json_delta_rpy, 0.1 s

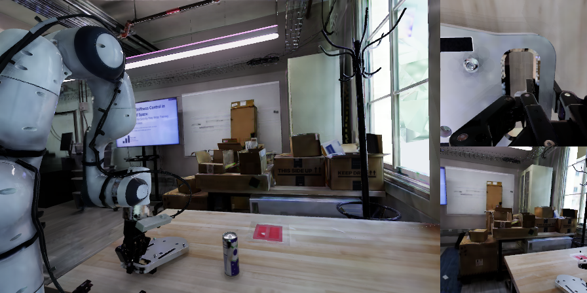R 325 18 45, -18 2 -98, -98 11 18, 20. Camera -212 -494 473, 95 30 -4, 30 -95 -6

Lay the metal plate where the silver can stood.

{"arm": {"position": {"x": -1.1, "y": -1.6, "z": -2.6}, "rotation": {"roll": -0.1, "pitch": -0.7, "yaw": 0.5}, "grip": 0.00}}
